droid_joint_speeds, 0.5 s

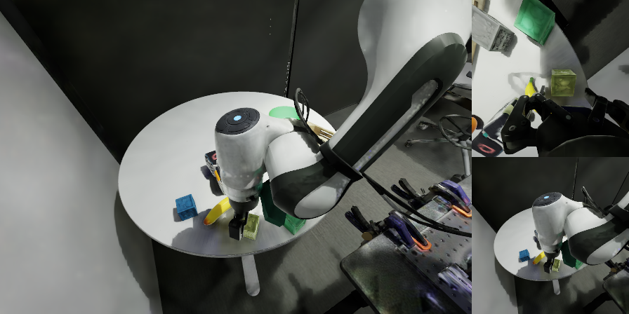R joints 20 39 27 -115 -32 147 28, 394 439 60, 0 0 -100, -68 74 0, 88. Camera 171 538 566, 65 -26 -71, -44 -89 -7

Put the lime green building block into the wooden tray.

[0.05, 0.08, -0.06, 0.03, -0.05, 0.06, 0.03, 0.00]
